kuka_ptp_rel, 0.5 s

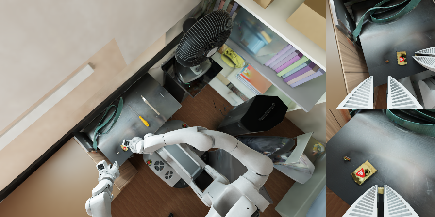R joints 15 11 -120 -53 146 -42 -30, 594 191 18, 35 22 -91, 56 -83 1, 11. L joints -57 57 147 -92 -118 61 4, 557 349 146, 30 -9 -95, -30 -95 -1, 28. Camera 415 35 1300, 15 -15 -98, -70 -71 0

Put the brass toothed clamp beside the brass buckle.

R: PTP_REL {A1 -1.40, A2 -0.72, A3 2.73, A4 0.02, A5 -2.08, A6 -0.87, A7 -1.43}
L: GRIP(29.1)
